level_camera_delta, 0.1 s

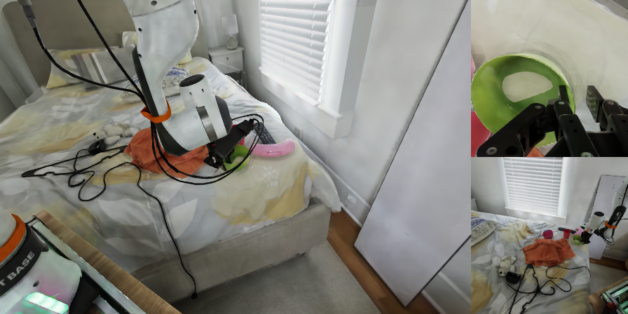R -81 503 656, 14 97 21, -66 25 -71, 27. Camera 535, -5 58 81, 100 9 0

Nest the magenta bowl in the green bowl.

R494465502501500500499
